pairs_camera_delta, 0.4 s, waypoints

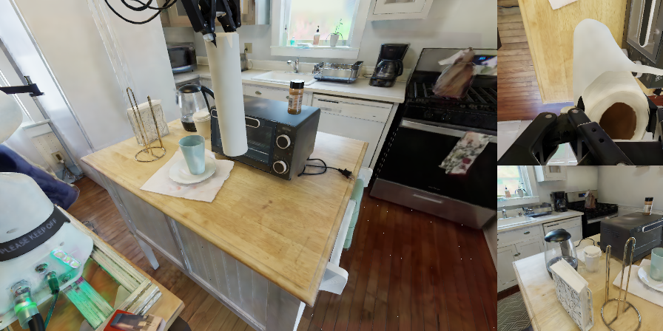R -55 -259 443, 20 87 45, 61 -47 64, 53. Camera 448, -2 -83 -56

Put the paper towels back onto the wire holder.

position x=-141 y=-142 z=+7 rotation rx=+0.5 ry=-3.0 rz=+1.4 grip=-40
